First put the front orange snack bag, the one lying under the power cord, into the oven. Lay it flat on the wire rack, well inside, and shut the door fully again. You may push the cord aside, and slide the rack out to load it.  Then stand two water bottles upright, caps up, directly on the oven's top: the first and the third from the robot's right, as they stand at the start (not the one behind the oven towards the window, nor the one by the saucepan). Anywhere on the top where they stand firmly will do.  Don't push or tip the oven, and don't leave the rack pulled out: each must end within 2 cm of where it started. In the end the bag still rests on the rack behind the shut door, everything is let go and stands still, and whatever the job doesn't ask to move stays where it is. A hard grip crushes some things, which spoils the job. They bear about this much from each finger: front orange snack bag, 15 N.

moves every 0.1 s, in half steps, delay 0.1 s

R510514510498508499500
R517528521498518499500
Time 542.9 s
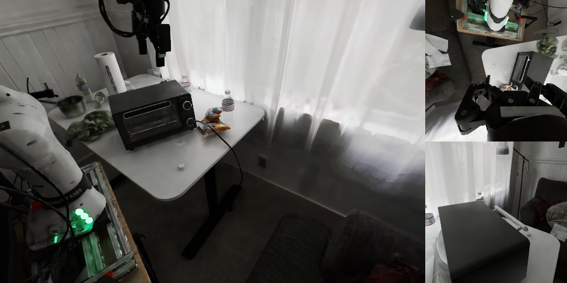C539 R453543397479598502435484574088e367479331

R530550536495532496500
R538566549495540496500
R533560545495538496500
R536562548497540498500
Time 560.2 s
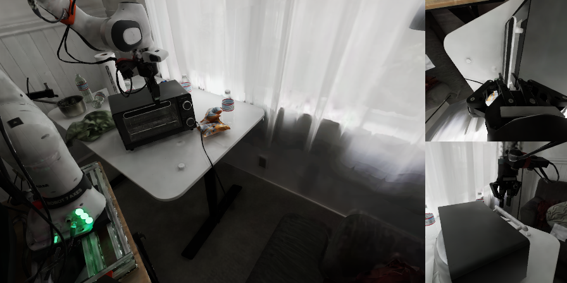C539 R432599449499600500452500588031e385476356

R498504516
R502504507
R503502502
hold
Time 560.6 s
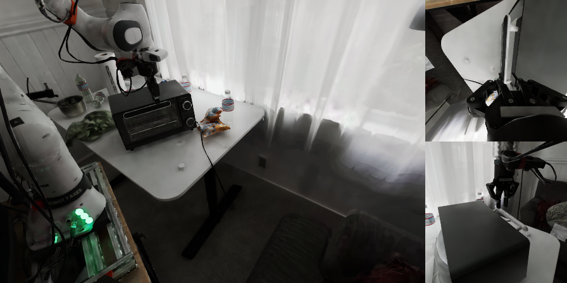C539 R431600452500600500453500588031e387476358

R502498497
R501498496
R501498496
R501498496
R501498496
R501498496
R501498496
R501498496
R501498496
R501498496
R501498496
R501498496
R501498496
R501500496
R501500496
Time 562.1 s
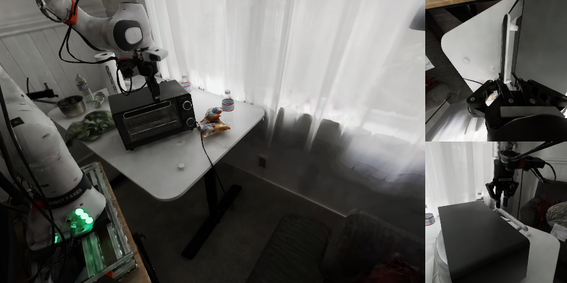C539 R431600452500600500453500588031e387476358

hold
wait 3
R500506500
R501514498
R501526498
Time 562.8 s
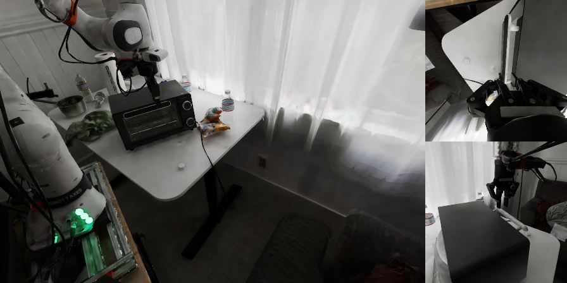C539 R431600451500600500453500588031e387476357

R501536498
R503544500
R503550500
R513546483505502504500
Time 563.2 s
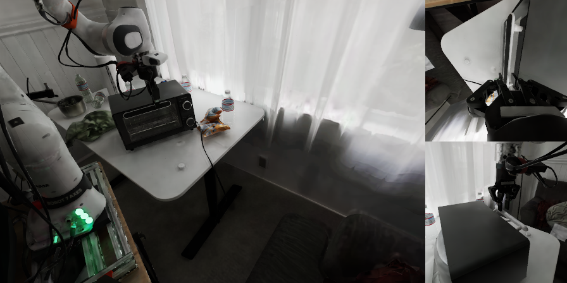C539 R431604450500600500453500588031e387476358

R525540464508502506500
R535538444516500509500
R545538421520500513500
R542534419519500512500
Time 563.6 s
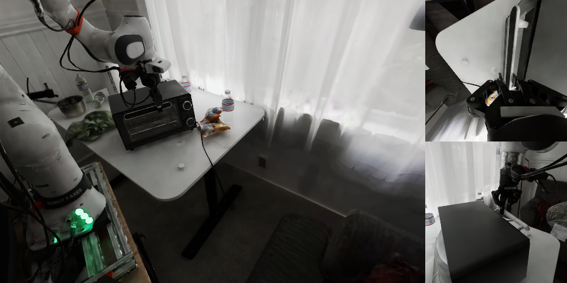C539 R434608447498600505453495588031e388476358

R540540415525500514500
R534542423531500516500
R526538439529498515500
R524544445533498515500
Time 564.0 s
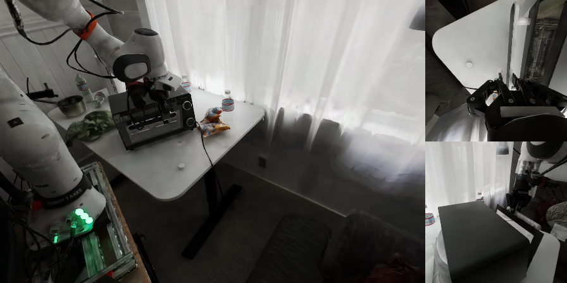C539 R441615434490598517455480587031e389476354

R521550453538498516500
R517544468530498513500
R523558467532498514500
R523570470533498515500
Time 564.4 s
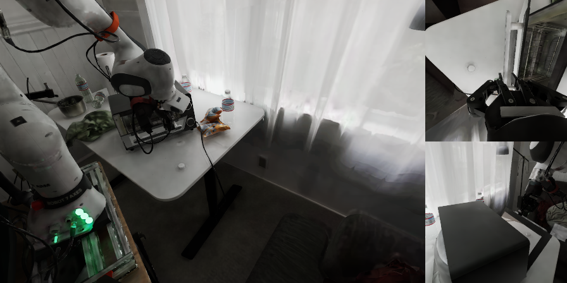C539 R444620425482592534458461582031e393476353

R518560483529496515500
R524570485531496516500
R529576492534498518500
R528564499529498515500
